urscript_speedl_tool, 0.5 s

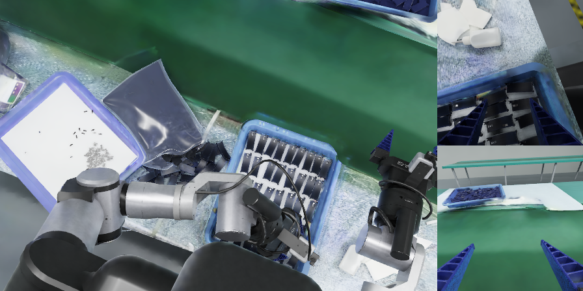R 453 1019 256, 37 24 89, 92 1 -39, 103. L 179 1102 23, 55 78 -28, -57 12 -81, 64. Camera 1155, 0 97 24, 100 0 0

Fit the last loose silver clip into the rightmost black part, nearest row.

speedl(in_tool([0.000, 0.000, 0.000, 0.00, 0.00, 0.00]), a=5) # right
rq_move(0) # right
speedl(in_tool([-0.090, -0.015, -0.010, 0.00, -0.03, -0.34]), a=5) # left
rq_move(205) # left
